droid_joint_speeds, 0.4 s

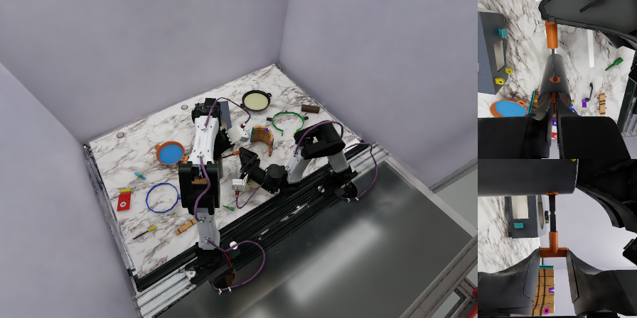R joints 72 119 36 87 51 -94, 266 16 122, 94 35 3, -3 0 100, 41. L joints -33 105 97 -76 15 68, 295 106 148, -6 -27 -96, -98 20 0, 3. Camera -183 311 940, 45 -29 -85, -54 -84 0

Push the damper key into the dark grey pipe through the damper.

[0.00, -0.01, 0.00, -0.01, -0.02, 0.00, 0.64, 0.00, 0.00, 0.00, 0.00, 0.00, 0.00, 1.00]
